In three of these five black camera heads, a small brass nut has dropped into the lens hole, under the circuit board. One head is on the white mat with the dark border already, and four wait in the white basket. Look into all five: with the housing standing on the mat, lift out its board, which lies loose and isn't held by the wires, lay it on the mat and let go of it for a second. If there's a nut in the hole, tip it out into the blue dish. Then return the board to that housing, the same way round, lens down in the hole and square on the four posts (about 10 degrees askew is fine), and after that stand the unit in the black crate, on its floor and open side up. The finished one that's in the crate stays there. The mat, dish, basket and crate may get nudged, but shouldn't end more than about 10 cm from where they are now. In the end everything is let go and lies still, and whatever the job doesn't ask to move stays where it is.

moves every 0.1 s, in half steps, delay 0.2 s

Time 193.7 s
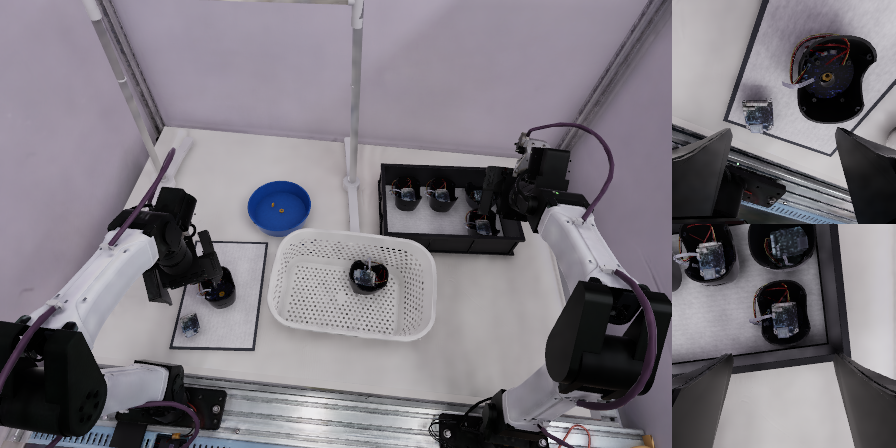C555 R599674386512569571599500484078 L436693348493599508592503539086

L539502509443496469500
L525506484454498476500
L516498471471500484500
L510486475483502489500
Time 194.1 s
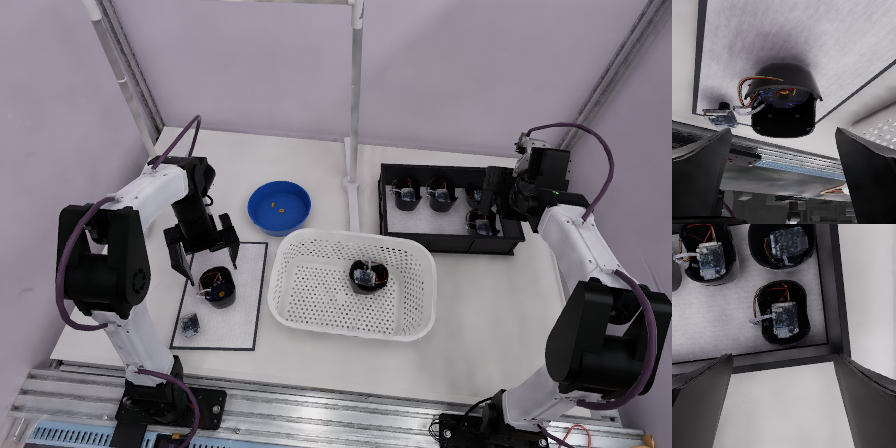C555 R599674386512569571599500484078 L442697355507597479592502540086

L509482487491502493500
L507484491494500495500
L505486494494500497500
L505486494494500497500
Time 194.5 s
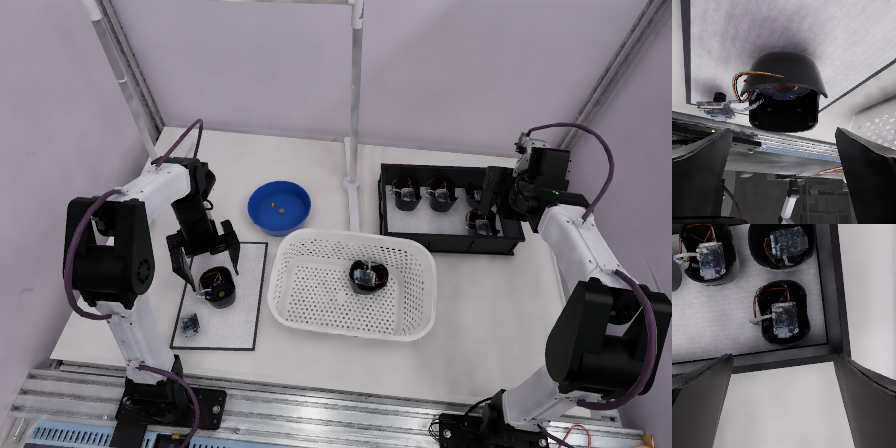C555 R599674386512569571599500484078 L443697353510596474592502540086

L503488494
L503494494
L501498494
hold
